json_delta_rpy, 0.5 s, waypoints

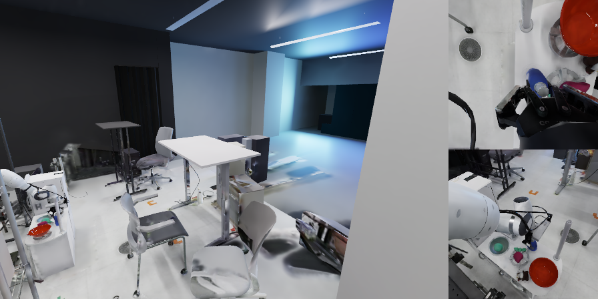R 697 -25 74, 2 -16 -99, -99 -10 0, 43. Camera 1112 -2466 1274, 52 81 -26, 84 -54 0

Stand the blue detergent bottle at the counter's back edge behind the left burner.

{"arm": {"position": {"x": 0.1, "y": 1.7, "z": 1.0}, "rotation": {"roll": -0.4, "pitch": -0.1, "yaw": -0.3}, "grip": 0.82}}
